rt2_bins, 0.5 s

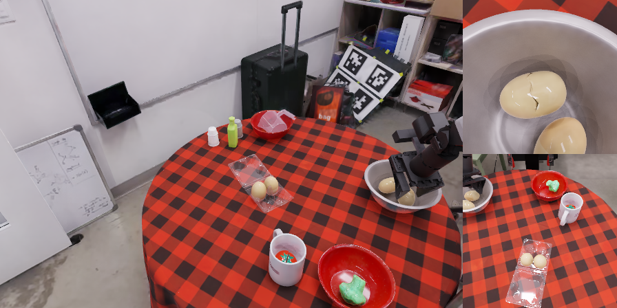R 323 -238 59, 34 -24 -91, -59 -81 0, 58. Camera 196 496 699, 60 -50 -63, -67 -74 -5

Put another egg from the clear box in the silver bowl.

0 128 128 127 128 128 128 56
